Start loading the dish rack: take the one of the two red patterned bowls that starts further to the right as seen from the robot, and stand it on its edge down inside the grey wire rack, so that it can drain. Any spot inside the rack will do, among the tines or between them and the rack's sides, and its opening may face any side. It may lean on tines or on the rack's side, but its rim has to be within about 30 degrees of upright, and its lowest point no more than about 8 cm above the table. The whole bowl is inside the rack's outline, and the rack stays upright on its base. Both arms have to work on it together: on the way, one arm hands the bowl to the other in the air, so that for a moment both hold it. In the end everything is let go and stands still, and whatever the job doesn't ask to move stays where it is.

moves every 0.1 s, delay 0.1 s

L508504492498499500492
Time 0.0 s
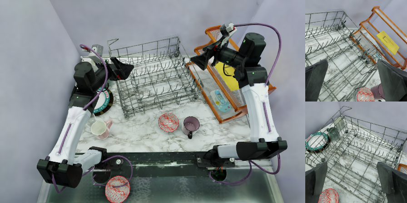C560 R550629383426514566568510573091 L472642379553504585574449456091

L515507484495497501492
L528517469489493502485
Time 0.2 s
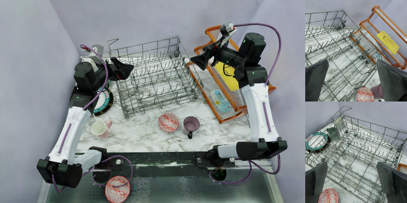C560 R550629383426514566568510573091 L474643378553505585574449457086

L534523458485489503490
L533534453479483504485
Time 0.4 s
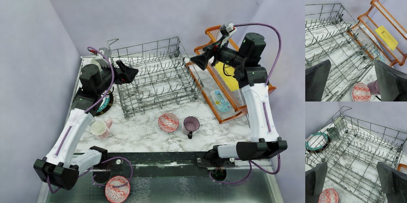C560 R550629383426514566568510573091 L481645373554510584574448458077

L526544456474477505491
L518554463470472507485
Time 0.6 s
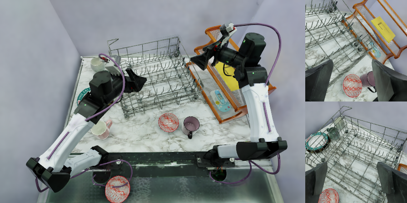C560 R550629383426514566568510573091 L490649363554519582576446463069

L513555467470468508491
L509552471471467507485
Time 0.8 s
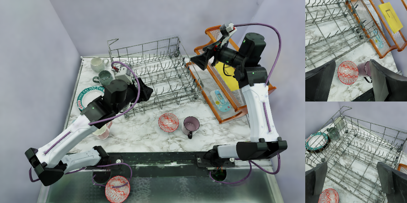C560 R550629383426514566568510573091 L497659355547535581581446477060

L508551471472467507491
L506553472473467506485
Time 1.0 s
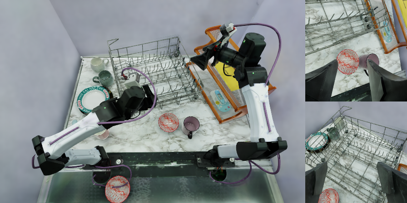C560 R550629383426514566568510573091 L502668349536550579585448494052

L508555471473469506491
L509559471474471505494
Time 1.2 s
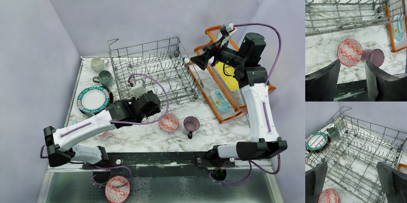C560 R550629383426514566568510573091 L505678344523563574588453512043

L510561471475473505500
L512562473478476503500
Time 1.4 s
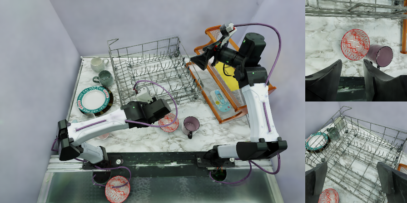C560 R550629383426514566568510573091 L508688339511574567587460529040

L516563473479479502500
L516557479485484500500
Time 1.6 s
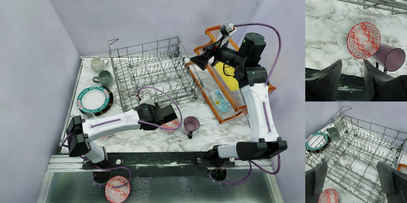C560 R550629383426514566568510573091 L510699336502581559585467542040

L513555483490489499500
L508544489495494499500
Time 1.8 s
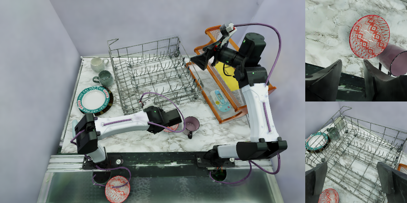C560 R550629383426514566568510573091 L513708333497585552582472551040

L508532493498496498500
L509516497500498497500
